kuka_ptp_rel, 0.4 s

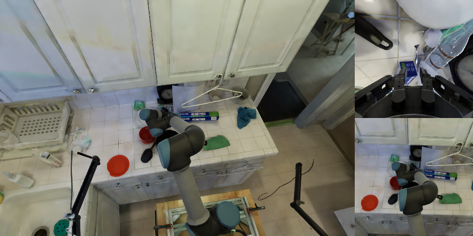R joints -163 -41 81 -141 -135 -83, 733 179 71, 34 -64 -69, 94 20 28, 31. Camera -95 265 1245, 56 -9 -82, -16 -99 0

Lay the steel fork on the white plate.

PTP_REL {A1 -0.89, A2 4.24, A3 -2.85, A4 -3.10, A5 0.31, A6 -2.16}
GRIP(20.1)
